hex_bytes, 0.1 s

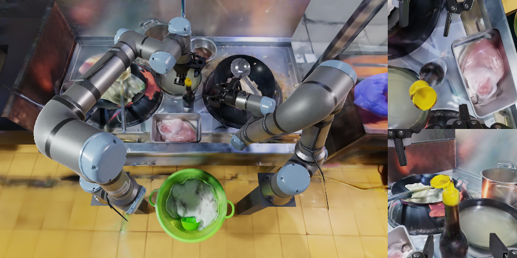R 81 930 655, -80 34 50, 54 3 84, 69. L -42 848 638, -1 100 -1, -33 -1 -94, 0. Camera 1202, 1 90 43, 100 -1 0

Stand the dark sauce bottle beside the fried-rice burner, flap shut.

7FA800812800800800357800800800800800800FEA
